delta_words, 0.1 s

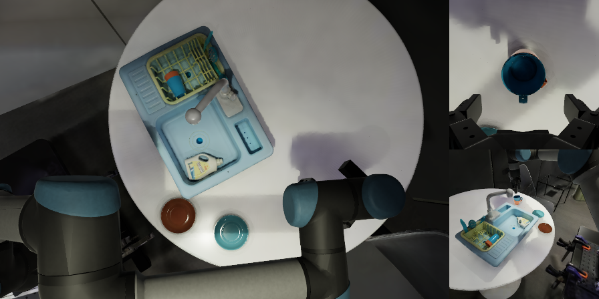R 215 872 -75, -18 97 -14, 72 3 -69, 84. Camera 995, -1 100 7, 100 1 0

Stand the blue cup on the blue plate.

R right 4 down 4 away 4 cw 2 tipleft 1 open 1
